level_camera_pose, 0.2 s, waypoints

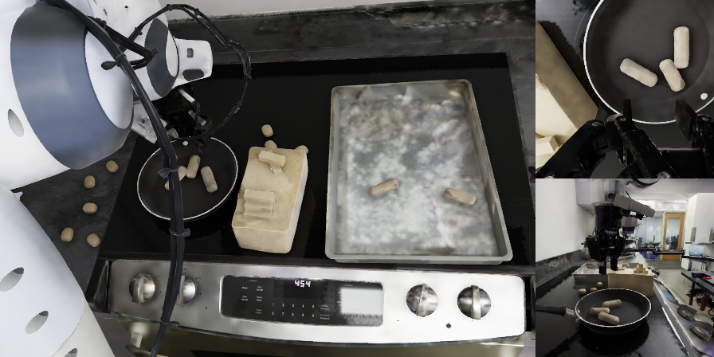R -269 744 651, 3 100 2, -75 1 66, 47. Camera 872, -14 80 59, 99 17 0
R433686413503600502425501566047

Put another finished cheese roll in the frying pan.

R453680406500600500433500574047
